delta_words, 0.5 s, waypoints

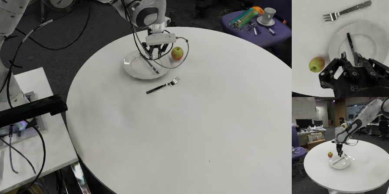R 50 772 1004, 2 100 1, -99 2 -16, 36. Camera 852, 0 73 68, 100 0 0

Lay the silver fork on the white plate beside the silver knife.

R right 11 up 8 near 61 cw 32 tipleft 1 open 12
